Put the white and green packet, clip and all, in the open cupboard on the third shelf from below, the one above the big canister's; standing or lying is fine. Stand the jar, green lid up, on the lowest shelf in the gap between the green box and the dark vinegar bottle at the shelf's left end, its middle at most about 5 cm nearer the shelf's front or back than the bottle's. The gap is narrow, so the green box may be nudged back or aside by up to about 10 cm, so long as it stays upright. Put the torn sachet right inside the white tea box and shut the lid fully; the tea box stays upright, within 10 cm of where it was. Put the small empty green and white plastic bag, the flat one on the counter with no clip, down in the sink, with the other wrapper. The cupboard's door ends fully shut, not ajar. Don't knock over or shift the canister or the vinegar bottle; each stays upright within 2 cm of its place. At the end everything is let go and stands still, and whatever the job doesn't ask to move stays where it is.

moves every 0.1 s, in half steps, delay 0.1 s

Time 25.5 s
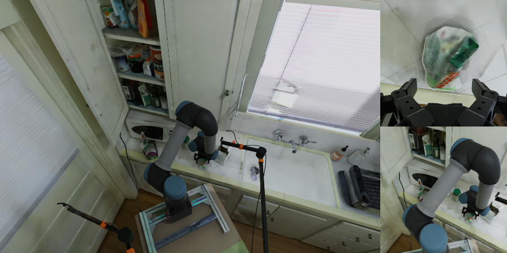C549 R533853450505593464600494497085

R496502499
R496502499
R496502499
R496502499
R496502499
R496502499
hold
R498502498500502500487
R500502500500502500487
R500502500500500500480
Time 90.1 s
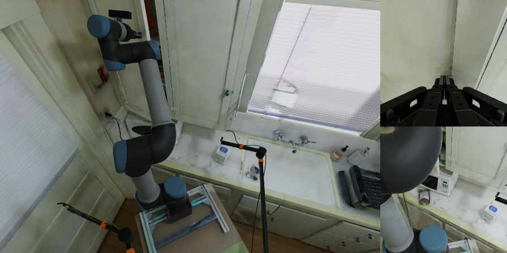C549 R440598490521547585597500476001

R527464550
R523466544
R521468545
R521468543
R521468545
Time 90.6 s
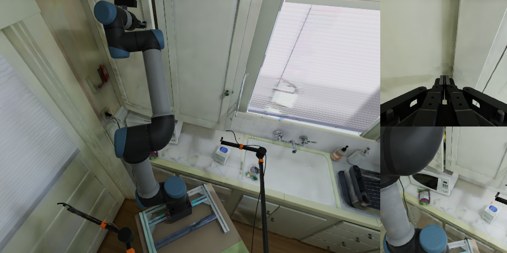C549 R445592499521547585597500476001

R516480527
R509490512
hold
R504496497
R504498497
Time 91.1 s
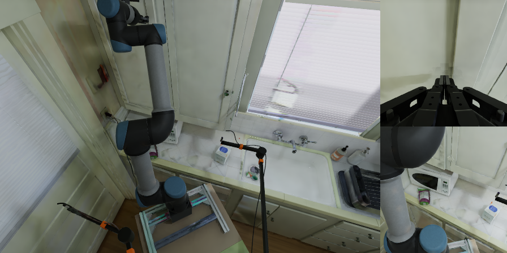C549 R447589504521547585597500476001

R504498497
R502498498
R502496498
R502496498
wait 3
R500500502
R501500504
R501500506
R502500508
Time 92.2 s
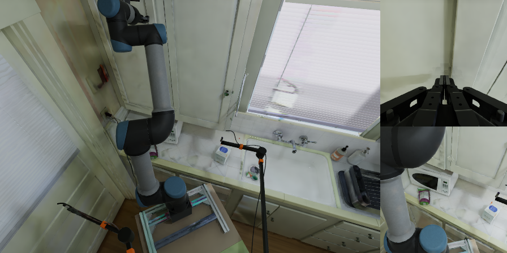C549 R447588504521547586597500476001

R502502508
R502504510
R502504510
R500504510
R500504510
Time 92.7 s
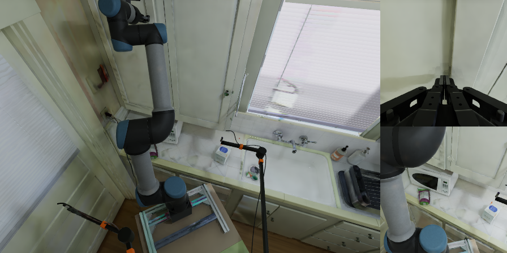C549 R448588505521547586597500476001

R500506510
R500504510
R500504510
R500504510
R502506510
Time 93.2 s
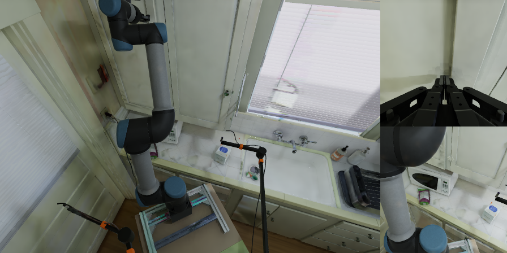C549 R448588506521547586597500476001

R500504510
R500506512
R500506512
R502506512
R500506510
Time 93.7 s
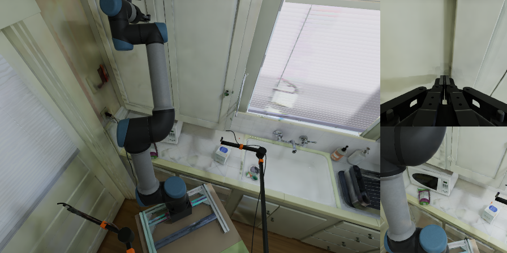C549 R448588507521547586597500476001

R500506510
R500506508
R500504510
R500504508
R500504510
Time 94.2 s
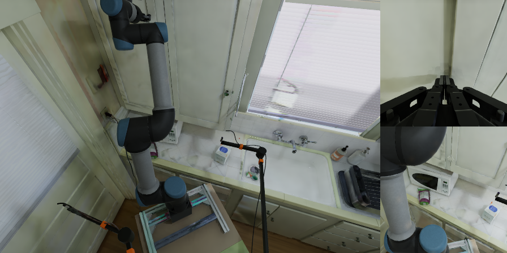C549 R448588508521547586597500476001

R500506508
R500506508
R500500500
hold
hold
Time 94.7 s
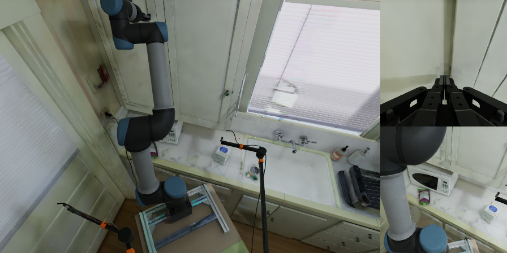C549 R449587507521547586597500476001

R499506506
R491488477500500500540
R481468447500500500540
R474450422500500500540
R475446417500500500540
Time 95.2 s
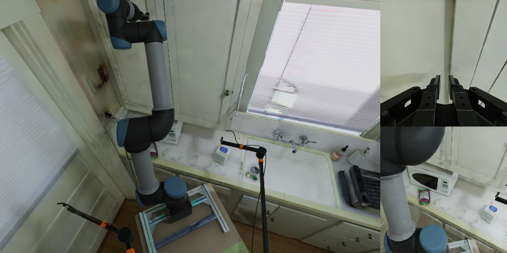C549 R447584502521547585597500476020

R483466448500500500540
R491486477500500500540
R496502501500500500535
R498500498500500500523
R498500498502500500511
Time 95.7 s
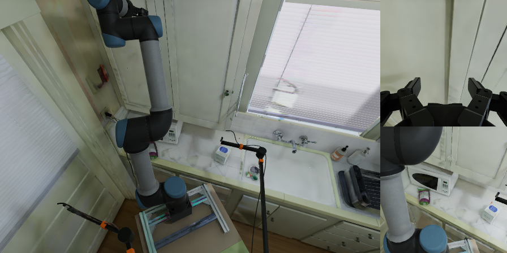C549 R444579494521547585597499476084

hold
hold
hold
hold
hold
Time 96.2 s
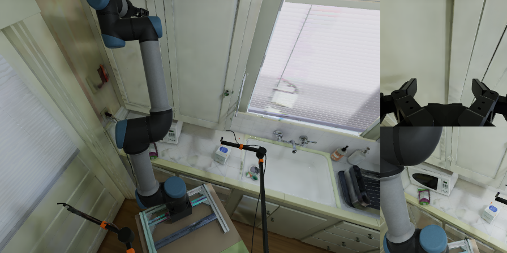C549 R444578494522547586597500476085

hold
hold
hold
hold
hold
